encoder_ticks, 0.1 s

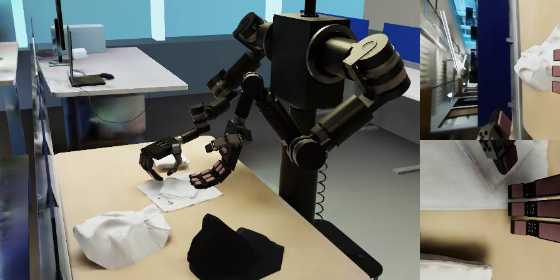R joints 127 -67 -144 -72 -32 25 79, 548 -280 39, 29 83 -48, 71 -52 -47, 39, tips -22 93 160, -35 131 159, -37 151 134, -34 172 110. L joints 38 97 110 92 -7 -126 -20, 533 237 341, 56 74 -36, -47 65 60, 113, tips -31 -93 164, 44 -213 209, 40 -239 184, 37 -257 151. Camera 1034 1673 948, -32 -88 -34, -94 34 0
3492,1283,410,1228,1682,2331,2944,39,-22,93,160,-35,131,159,-37,151,134,-34,172,110,2482,3154,3294,3092,1966,619,1816,113,-31,-93,164,44,-213,209,40,-239,184,37,-257,151

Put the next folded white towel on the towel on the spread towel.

3521,1288,401,1238,1723,2327,2925,38,-22,93,160,-35,130,159,-37,150,134,-34,172,110,2482,3154,3294,3092,1966,619,1816,113,-31,-93,164,45,-214,209,40,-239,184,37,-257,151
